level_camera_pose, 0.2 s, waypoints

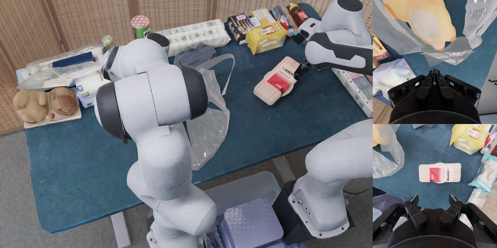R 414 1021 837, -9 99 10, 70 0 71, 85. L -182 1119 761, -31 95 -6, 9 -3 -100, 1. Camera 1254, 0 86 52, 100 0 0
R604755459491599510570500571085 L454780440469595494509497400001

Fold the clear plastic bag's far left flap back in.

L461778442472596495509497400000
